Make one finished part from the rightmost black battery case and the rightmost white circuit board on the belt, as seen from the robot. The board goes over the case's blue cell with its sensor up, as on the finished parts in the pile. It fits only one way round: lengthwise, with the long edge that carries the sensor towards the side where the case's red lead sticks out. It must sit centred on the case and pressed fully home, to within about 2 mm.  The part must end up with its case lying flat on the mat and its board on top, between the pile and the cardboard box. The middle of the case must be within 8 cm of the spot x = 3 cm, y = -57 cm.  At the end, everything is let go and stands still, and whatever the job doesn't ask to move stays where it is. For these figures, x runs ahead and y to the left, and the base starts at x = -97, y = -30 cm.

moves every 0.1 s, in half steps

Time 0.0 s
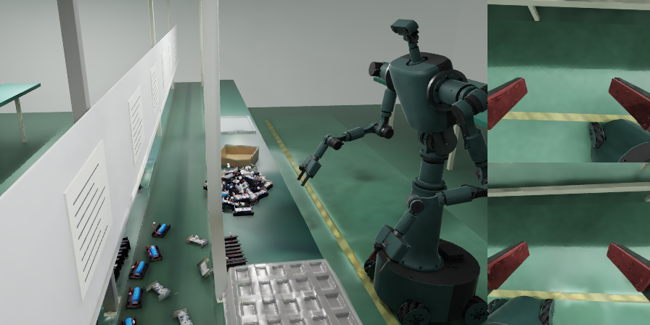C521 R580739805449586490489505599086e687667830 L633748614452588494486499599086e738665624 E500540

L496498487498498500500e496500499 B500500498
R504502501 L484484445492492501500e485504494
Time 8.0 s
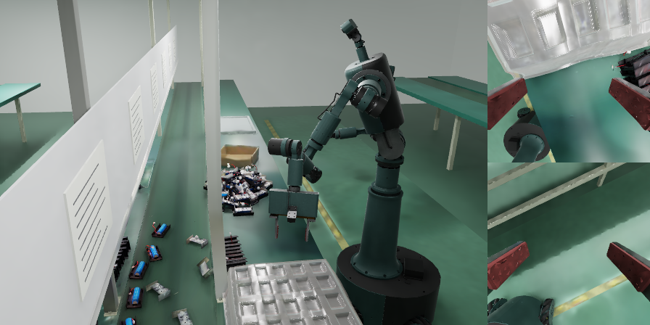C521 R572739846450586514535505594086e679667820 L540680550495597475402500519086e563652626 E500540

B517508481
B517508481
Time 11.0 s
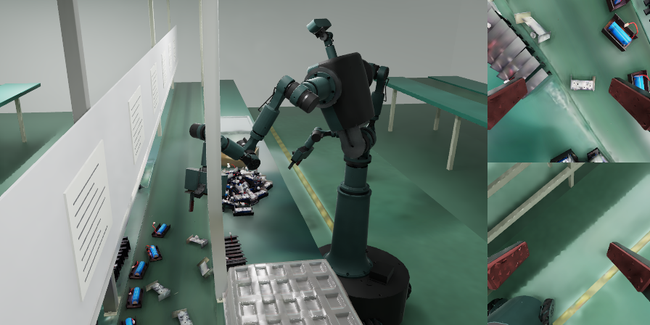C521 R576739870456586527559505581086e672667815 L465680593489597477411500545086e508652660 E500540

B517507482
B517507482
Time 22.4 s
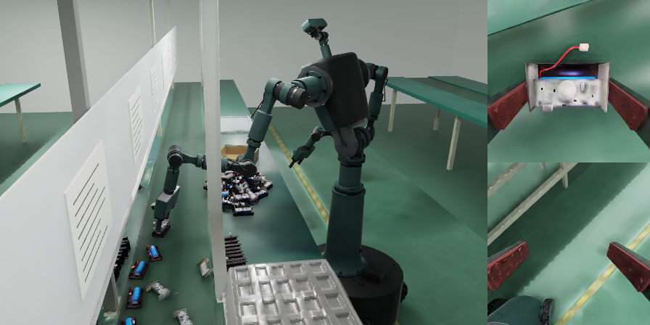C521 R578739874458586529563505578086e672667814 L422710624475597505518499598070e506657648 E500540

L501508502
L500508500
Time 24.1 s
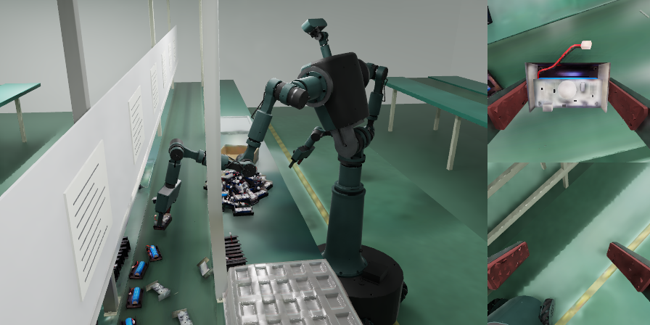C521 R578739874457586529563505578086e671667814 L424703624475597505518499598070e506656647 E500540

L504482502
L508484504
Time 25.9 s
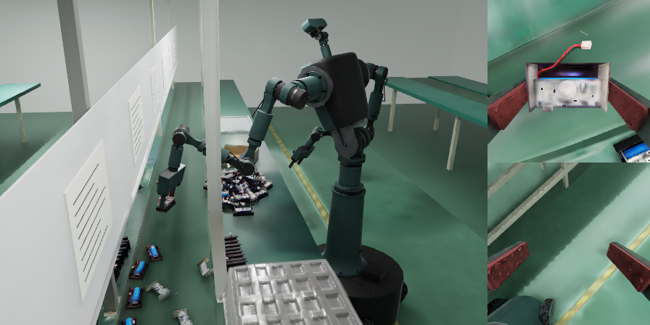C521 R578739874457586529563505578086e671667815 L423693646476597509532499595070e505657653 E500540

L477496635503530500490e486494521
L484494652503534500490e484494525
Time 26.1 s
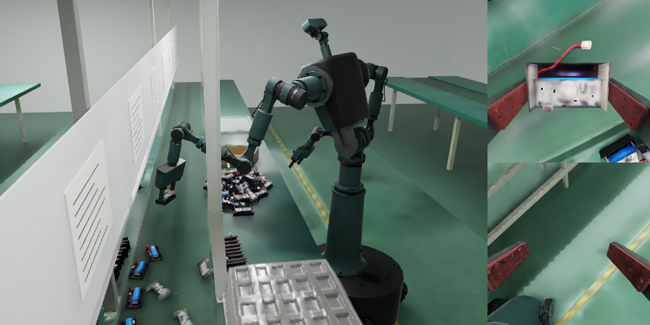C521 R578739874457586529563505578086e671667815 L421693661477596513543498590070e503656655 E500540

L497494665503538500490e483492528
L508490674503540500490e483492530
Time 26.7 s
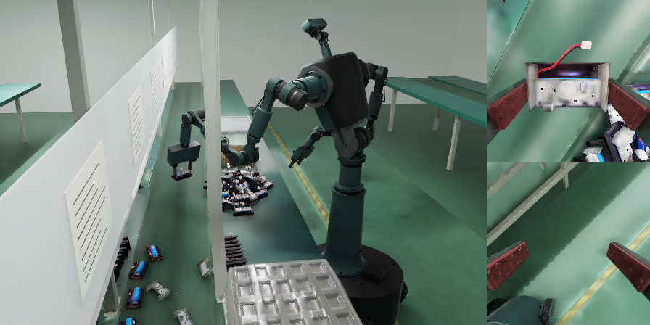C521 R578739874457586529563505578086e671667815 L432690719486596525580497560070e498653666 E500540

L586488661501542502490e486488541
L598490647500540500490e488486541
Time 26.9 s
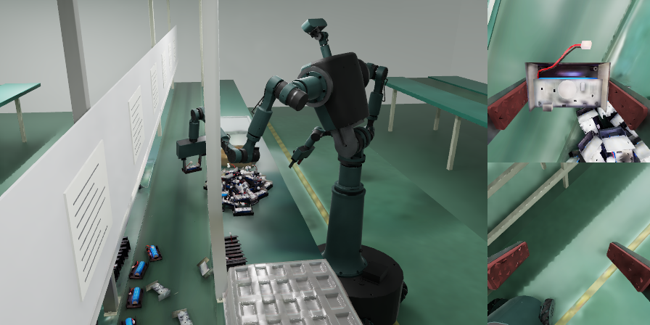C521 R578739874457586529563505578086e671667815 L442688737489596527588497547070e497652671 E500540

L605492629498540501490e490486540
L607494612498538501490e492486539
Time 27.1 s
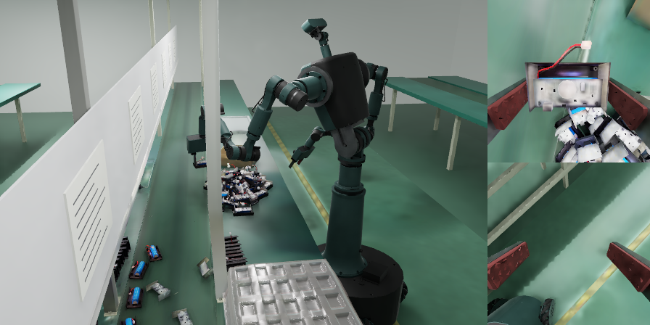C521 R578739874457586529563505578086e671667815 L454688750493596528594497533070e496650675 E500540

L608498594498534501490e494486535
L602498576497530502490e495488534
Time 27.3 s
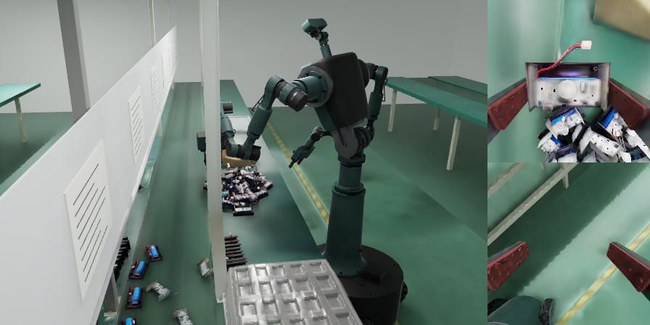C521 R578739874457586529563505578086e671667815 L465688760496596527598498522070e495649679 E500540

L593500560497528502490e496488531
L579500545497524502490e498490527
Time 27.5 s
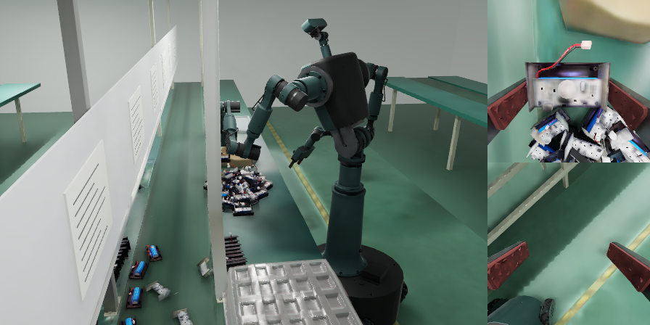C521 R578739874457586529563505578086e671667815 L475688766498596527599499512070e495648682 E500540

L564502532496518501490e498492521
L547502522498514501490e499494516
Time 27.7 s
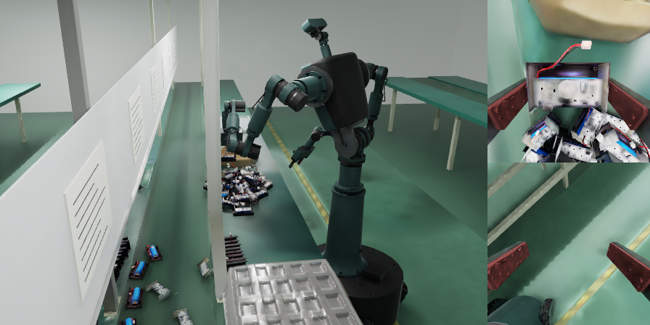C521 R578739874457586529563505578086e671667815 L481688769499597525600499505070e495647684 E500540

L524502512500508500490e500498507
L508502504e500498503
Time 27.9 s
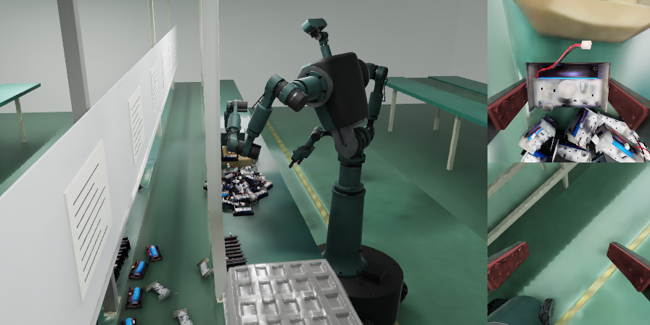C521 R578739874457586529563505578086e671667815 L484688770500597525600499503070e495647684 E500540

hold
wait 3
L500512500
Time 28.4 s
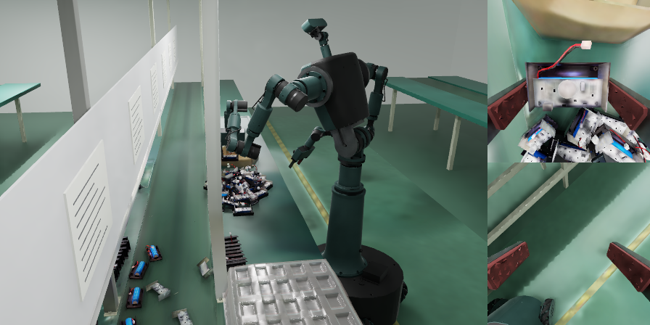C521 R578739874457586529563505578086e671667815 L484688770500597526600499503070e495647684 E500540

L500524500
L497526500
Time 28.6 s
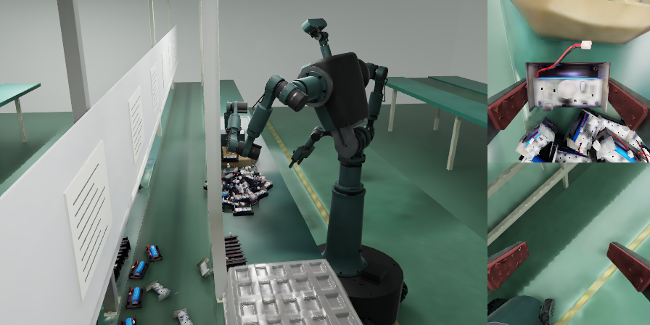C521 R578739874457586529563505578086e671667815 L484690771500597526600499503070e495647684 E500540

L500524500
L500524500
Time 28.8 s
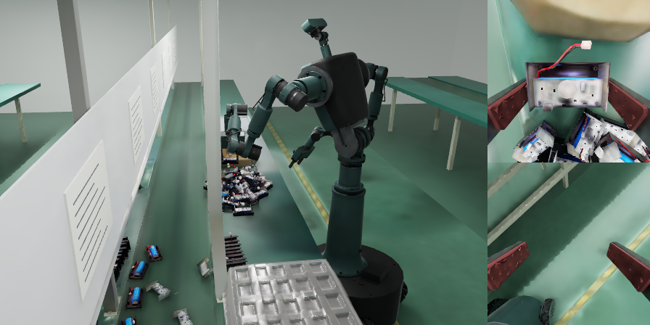C521 R578739874457586529563505578086e671667815 L484693771500597526600499503070e496648683 E500540

L500528500
L500530500
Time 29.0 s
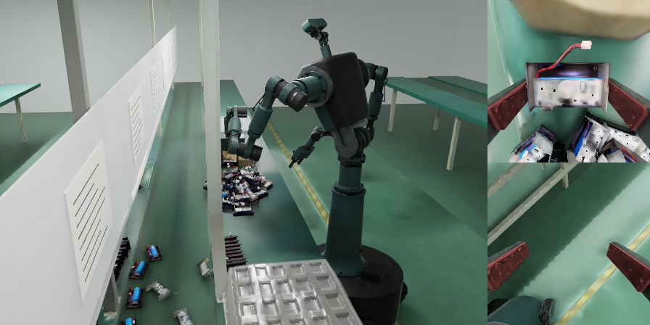C521 R578739874457586529563505578086e671667815 L483696771500597526600499503070e496649683 E500540

L502528499
L500526497
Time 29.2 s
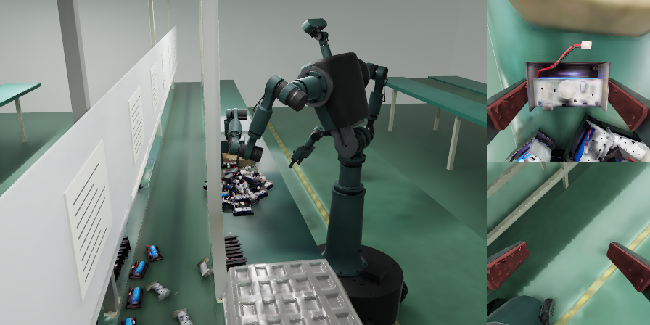C521 R578739874457586529563505578086e671667815 L484699771500597526600499503070e497649682 E500540

L499528498
L500526500
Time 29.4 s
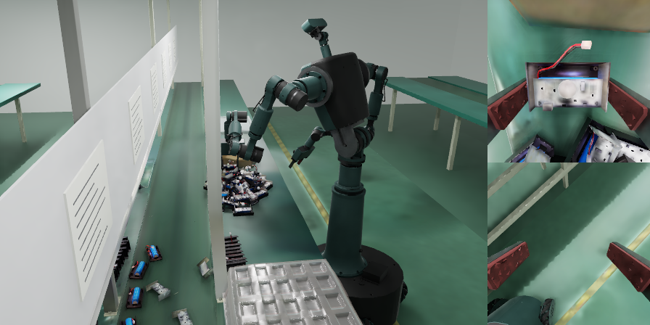C521 R578739874457586529563505578086e671667815 L483702771500597526600499503070e498650682 E500540

L502522499
L500518500
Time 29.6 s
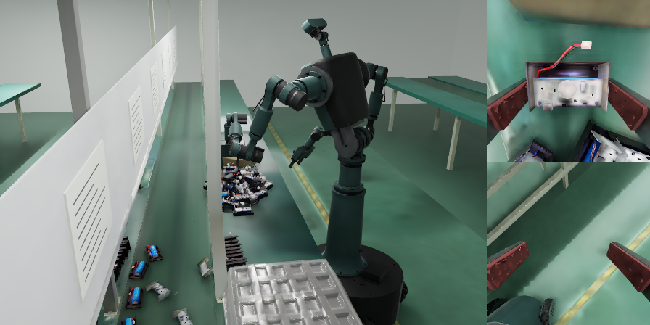C521 R578739874457586529563505578086e671667815 L483704770500597526600499503070e498651681 E500540

L500514500
L500514500
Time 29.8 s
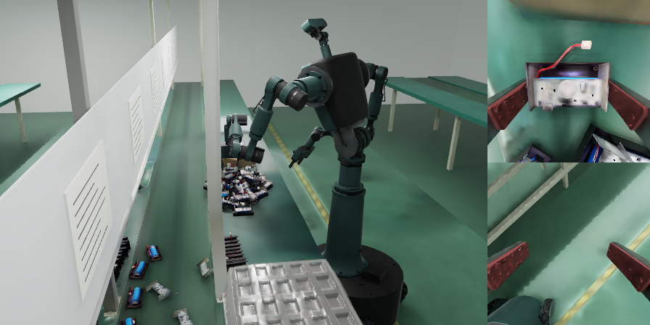C521 R578739874457586529563505578086e671667815 L483705770500597526600499503070e498651681 E500540

L500512500
L502508499
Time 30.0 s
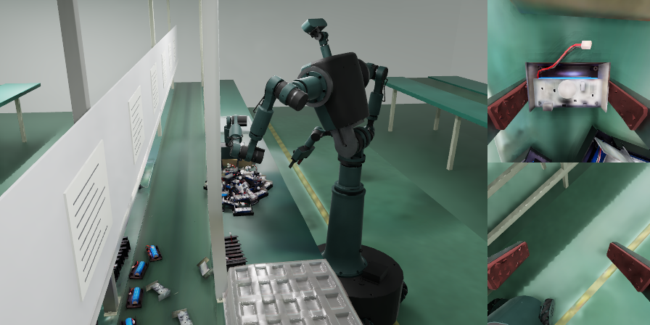C521 R578739874457586529563505578086e671667815 L483706770500597526600499503070e499651681 E500540

L502504499
hold
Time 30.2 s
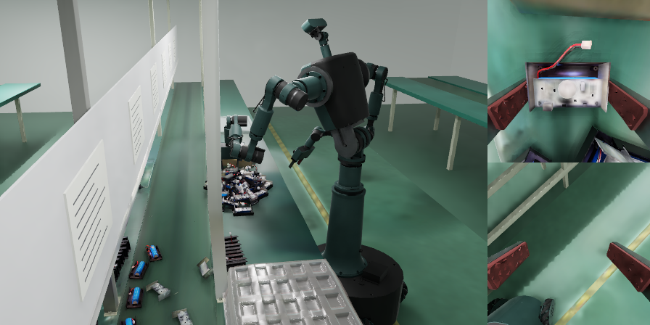C521 R578739874457586529563505578086e671667815 L483706770500597526600499503070e499651681 E500540

L500502500498498501517
L500502500498498501517
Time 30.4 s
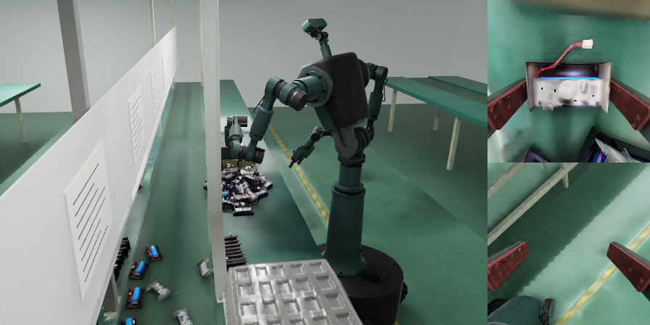C521 R578739874457586529563505578086e671667815 L483707770499597526600500504080e499651681 E500540

L500502500500500500511
hold
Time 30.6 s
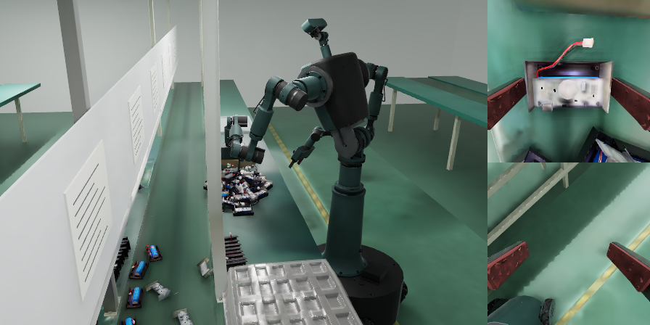C521 R578739874457586529563505578086e671667815 L483707770499597526600500504086e499651681 E500540

hold
hold
L500488500
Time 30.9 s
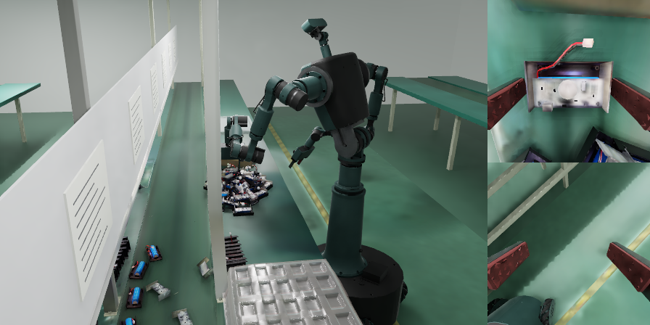C521 R578739874457586529563505578086e671667815 L483707770499597526600500504086e499651681 E500540

L500476500
L501478502
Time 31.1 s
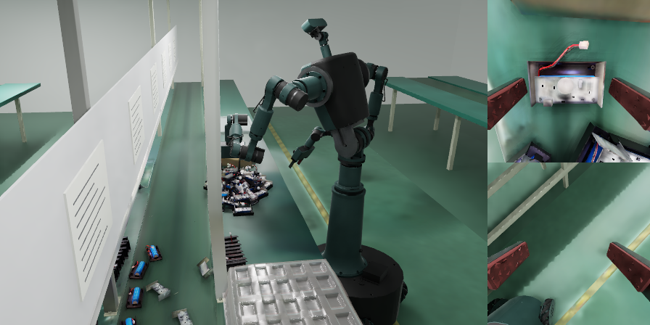C521 R578739874457586529563505578086e671667815 L484704770499597525600500504086e498651681 E500540

L501478502
L500476500
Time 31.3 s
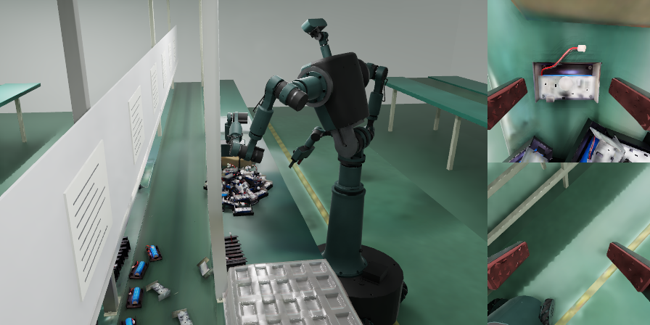C521 R578739874457586529563505578086e671667815 L484702770499597525600500504086e498650682 E500540

L500480500
L498490501
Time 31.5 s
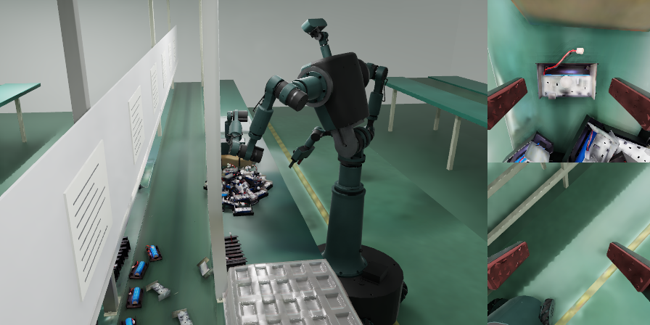C521 R578739874457586529563505578086e671667815 L484700770499597525600500504086e498650682 E500540

hold
hold
